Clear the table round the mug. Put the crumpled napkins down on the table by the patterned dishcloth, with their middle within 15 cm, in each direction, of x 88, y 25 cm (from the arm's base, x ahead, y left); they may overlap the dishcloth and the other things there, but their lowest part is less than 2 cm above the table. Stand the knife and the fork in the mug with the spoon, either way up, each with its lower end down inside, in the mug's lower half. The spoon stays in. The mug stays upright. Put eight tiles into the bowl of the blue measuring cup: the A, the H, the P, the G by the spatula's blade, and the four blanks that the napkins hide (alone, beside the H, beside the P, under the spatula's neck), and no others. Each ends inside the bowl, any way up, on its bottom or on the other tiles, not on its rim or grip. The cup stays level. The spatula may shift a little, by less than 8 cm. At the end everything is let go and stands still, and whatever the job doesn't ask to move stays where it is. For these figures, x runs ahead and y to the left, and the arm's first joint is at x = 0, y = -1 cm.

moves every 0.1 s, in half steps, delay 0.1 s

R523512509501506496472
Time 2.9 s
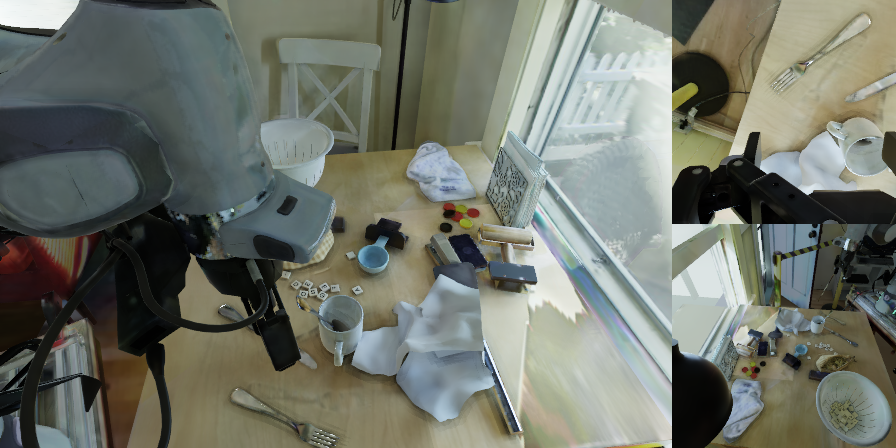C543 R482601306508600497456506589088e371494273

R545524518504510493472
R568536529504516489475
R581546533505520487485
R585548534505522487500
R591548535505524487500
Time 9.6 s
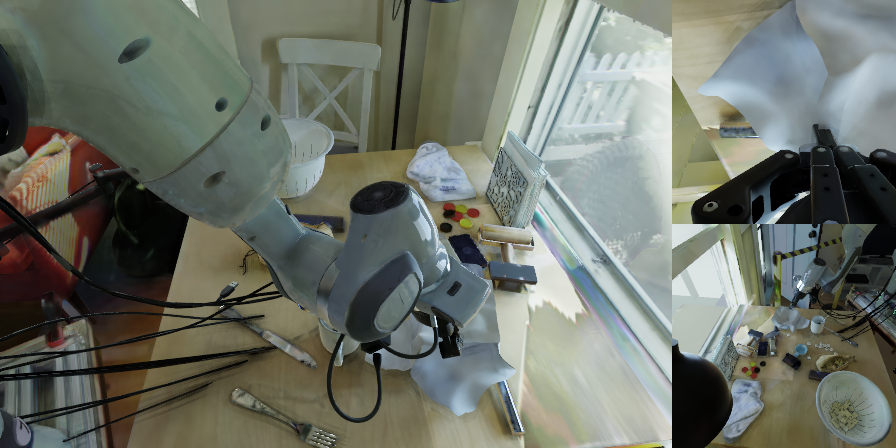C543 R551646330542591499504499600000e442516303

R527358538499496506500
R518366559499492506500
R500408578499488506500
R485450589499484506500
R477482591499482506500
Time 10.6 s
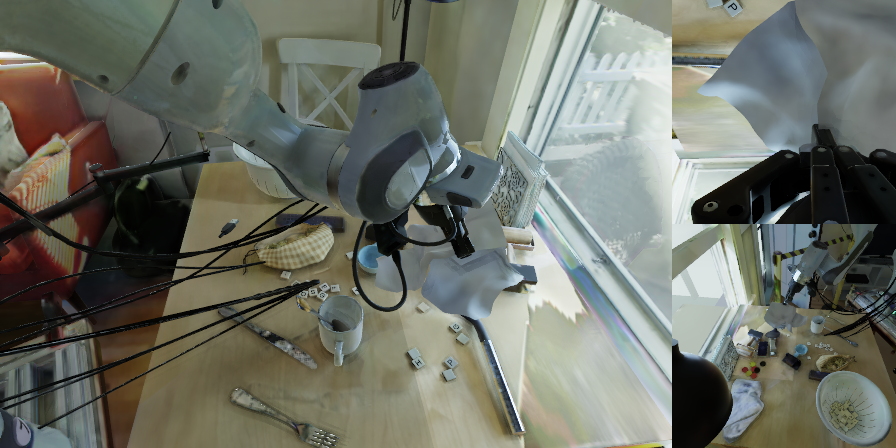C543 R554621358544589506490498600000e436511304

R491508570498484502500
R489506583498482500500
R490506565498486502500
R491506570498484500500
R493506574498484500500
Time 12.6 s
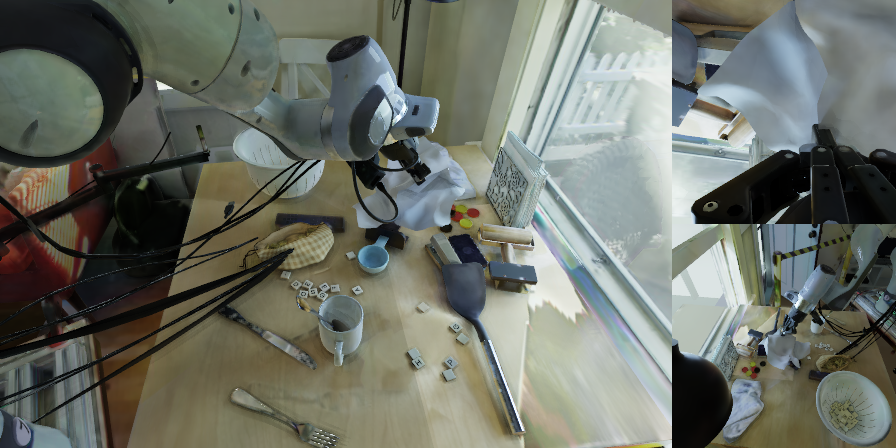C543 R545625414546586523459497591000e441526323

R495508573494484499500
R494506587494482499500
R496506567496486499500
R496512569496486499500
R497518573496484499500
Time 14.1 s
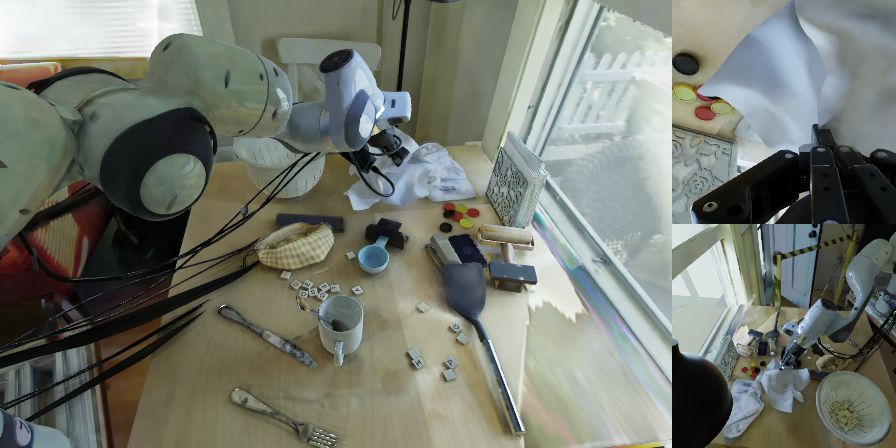C543 R540639450544584531443500582001e443555340

R511534517
R509530514
R508524510
R509520508
R507520506
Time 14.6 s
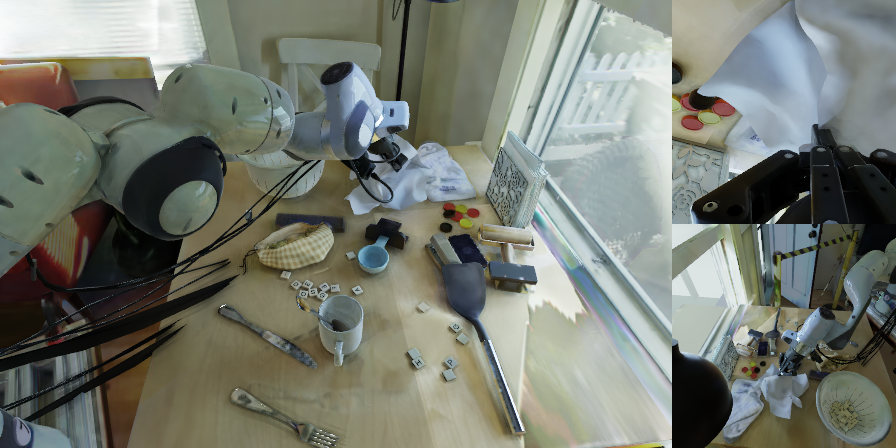C543 R541645454545584531443500582001e443564343

R507520504
R505520503
R505520503
R504516503
R502512500497498505499
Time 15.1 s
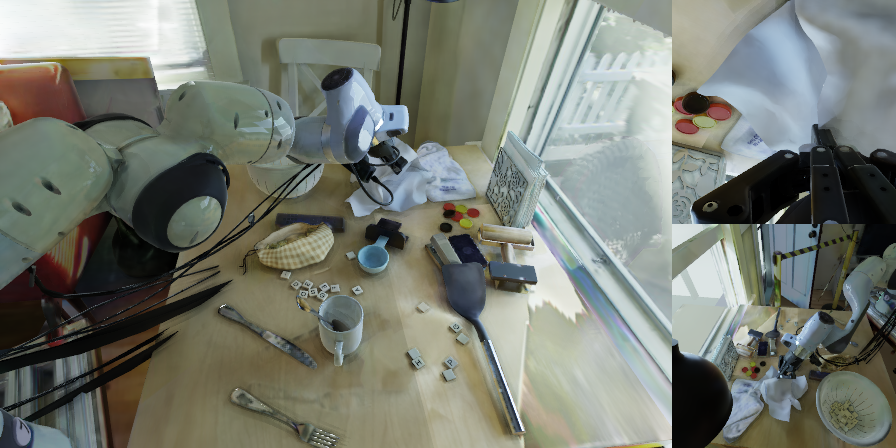C543 R541648455545584531443501582001e443570344

R502510498497498505499
R501508496499498506499
R501506494499498506499
R499506494499498506499
R499506494497498505499
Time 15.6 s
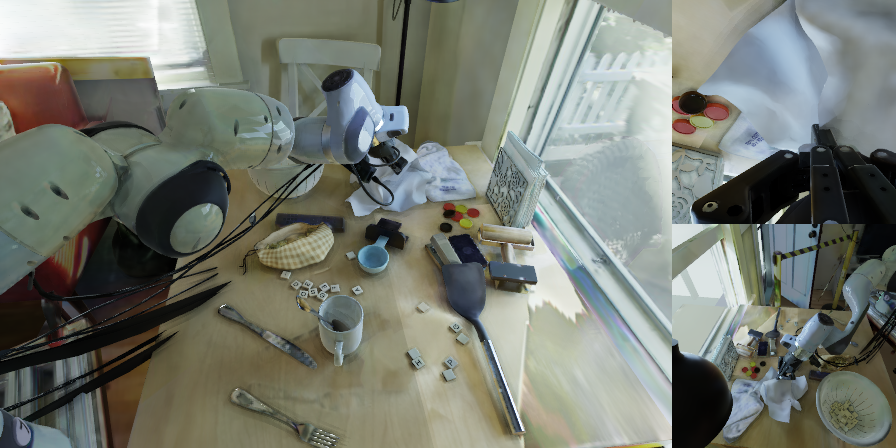C543 R542649456545584531443501582001e443573344

R501504494
R501502496
hold
hold
hold
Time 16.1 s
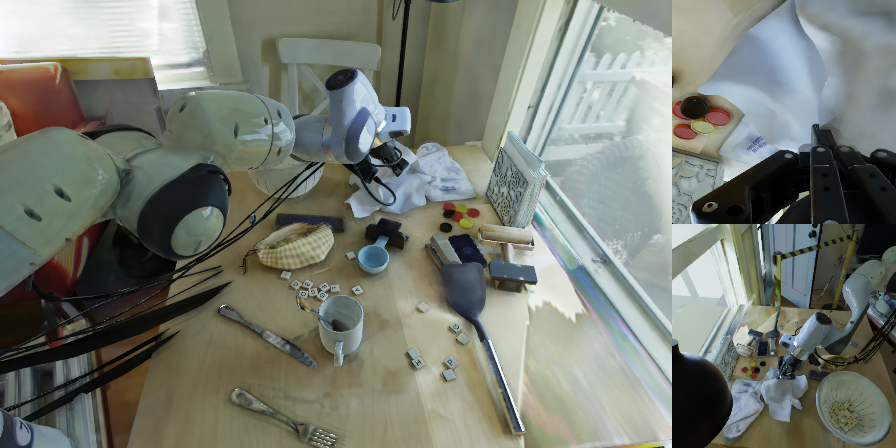C543 R542650455543585530442501582001e443574344

hold
hold
hold
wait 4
R500500500500500500536
R500500500500500500536
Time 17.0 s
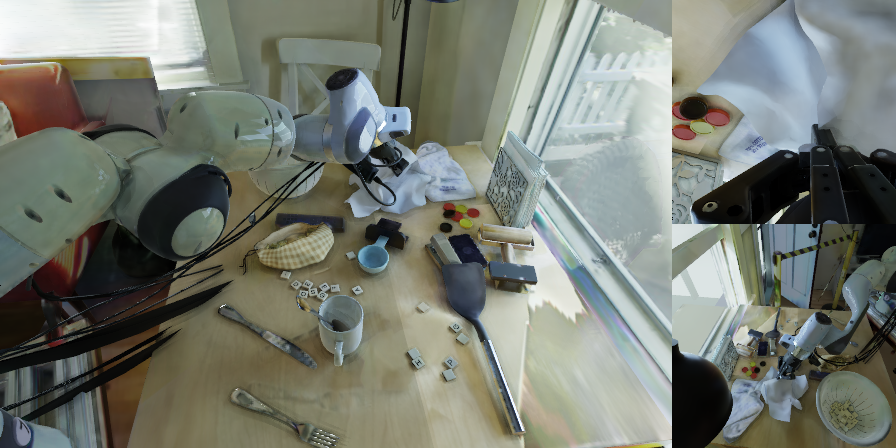C543 R542650455543585530442500581001e443574344

R500500498500500500534
R500500498500500500524
R500500498500500500515
R500500500500500500505
hold
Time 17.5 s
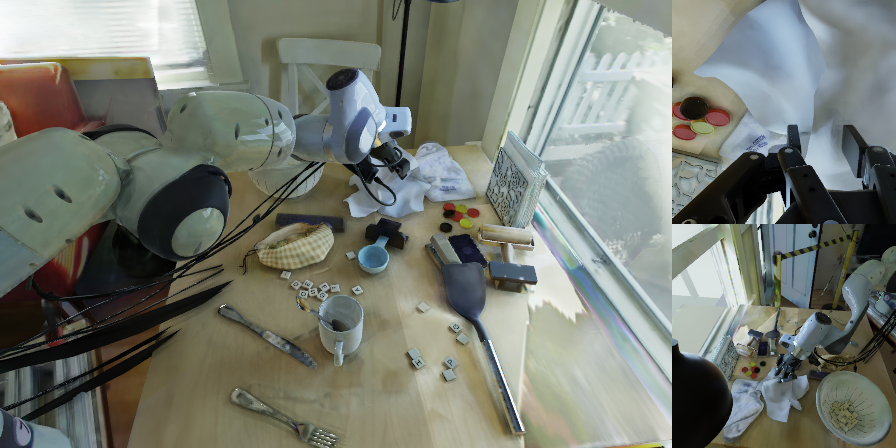C543 R542650455543585530442500582037e443573344

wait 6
R488472491497500504500
R475444482494502509500
R459414452490504516500
R445394421485504523500
R445410394482506525500
R446434376483504523500
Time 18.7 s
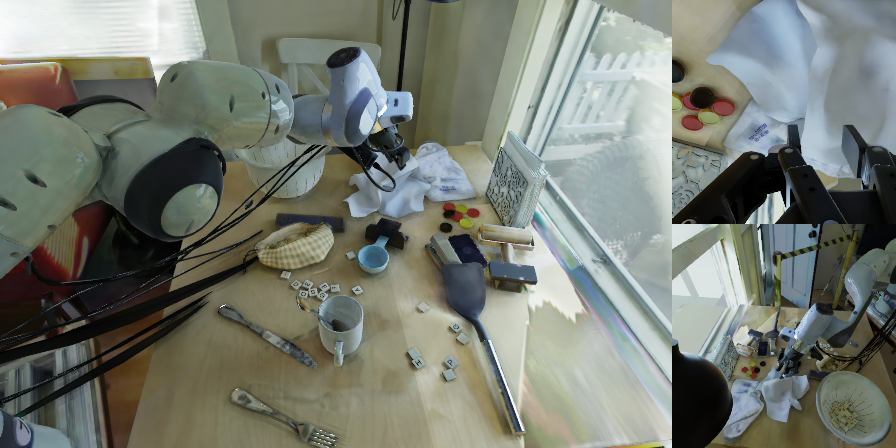C543 R540641454540587529443499582037e443564343

R448460370485504521500
R455486394488502518500
R457494395488502518500
R457492395490502518500
R458486389490504518500
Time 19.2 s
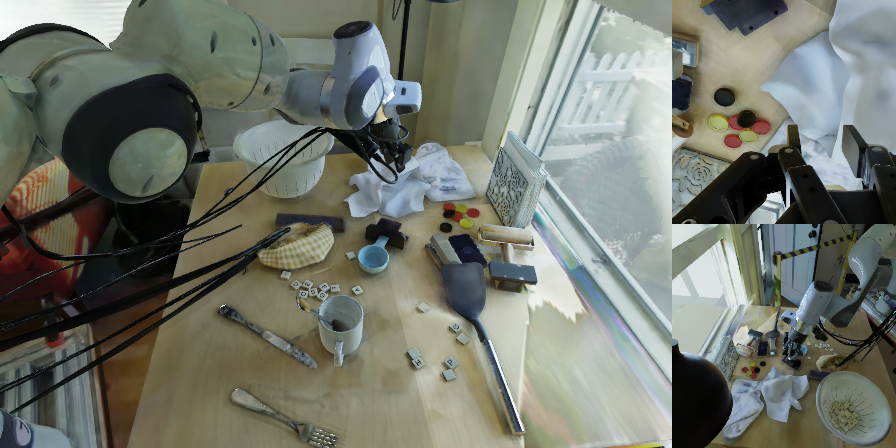C543 R536632436530593521444500583037e444541333

R466484409491504512500
R467480405491504512500
R464480400491504514500
R462480392490504516500
R470482410493504513500
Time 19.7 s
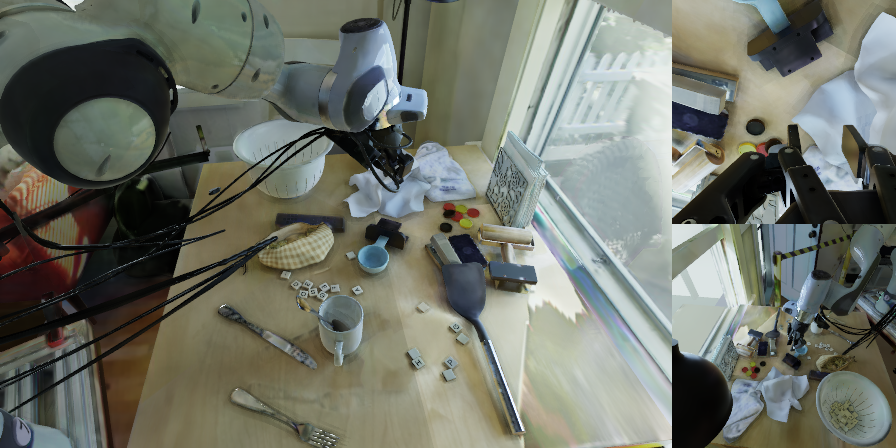C543 R533630423524596516445500584037e443532327

R471480406493504513500
R467480403493504515500
R465478395493504515500
R472480412496504511500
R472478410494504511500
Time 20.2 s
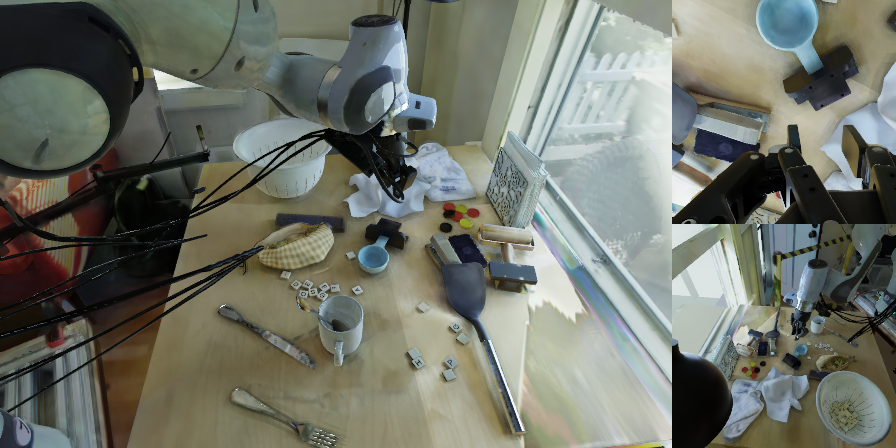C543 R530628406516598510446500584037e441523319

R469480406493506513500
R467478397493506515500
R473480417496504511500
R473478413496504511500
R473478415494504511500
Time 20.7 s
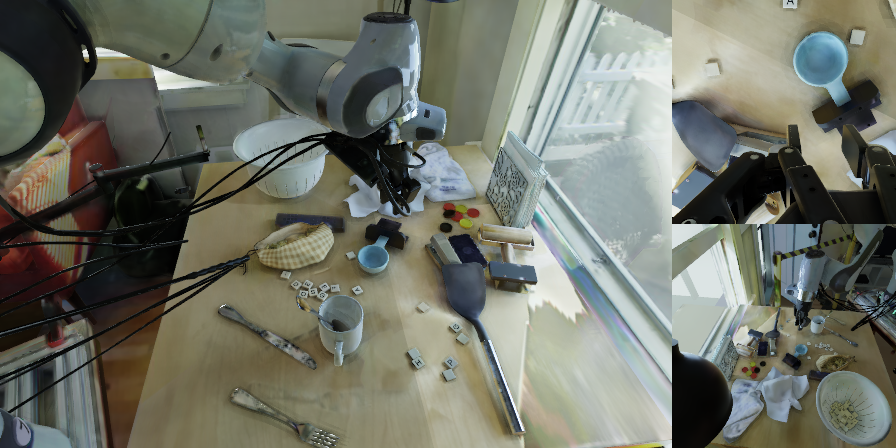C543 R528625393510599506447500585037e439517313

R473480415493506513500
R476480421496506511500
R480484441498506508500
R480486449499504506500
R480488457499504506500
